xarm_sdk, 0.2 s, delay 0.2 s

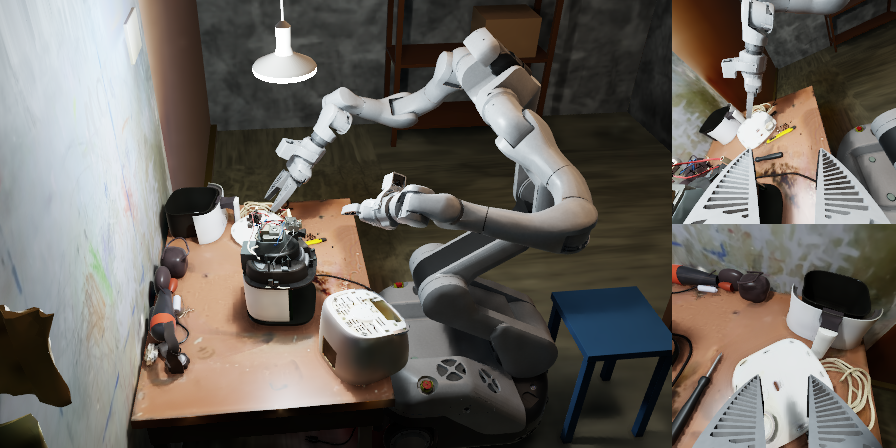R 587 -185 125, 62 13 -78, 22 -98 2, 59. L 353 137 265, 27 -77 -58, -91 1 -42, 83. Camera 583 1626 1269, -9 -82 -56, -99 11 0
right.set_servo_cartesian([587.0, -185.1, 124.9, 178.8, -39.0, 13.6])
right.set_gripper_position(420)
left.set_servo_cartesian([353.3, 136.9, 264.6, -143.9, -43.9, -117.4])
left.set_gripper_position(591)

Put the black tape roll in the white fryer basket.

right.set_servo_cartesian([512.7, -169.8, 80.0, 179.4, -34.7, 19.8])
right.set_gripper_position(435)
left.set_servo_cartesian([353.3, 137.0, 264.6, -144.0, -44.0, -117.3])
left.set_gripper_position(602)
